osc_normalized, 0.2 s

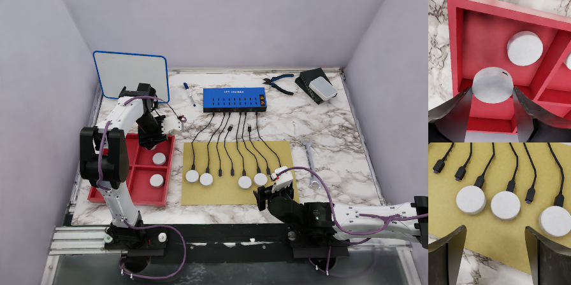R 150 -139 73, 85 33 -42, 36 -93 0, 73. L 340 276 81, 0 -19 -98, -99 -13 2, 48. Camera -162 41 962, 49 0 -87, -1 -100 0

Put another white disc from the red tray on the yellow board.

[0.000, 0.000, 0.000, 0.000, 0.000, 0.000, -0.68, -0.148, -0.208, -0.003, 0.007, 0.026, 0.458, 0.18]
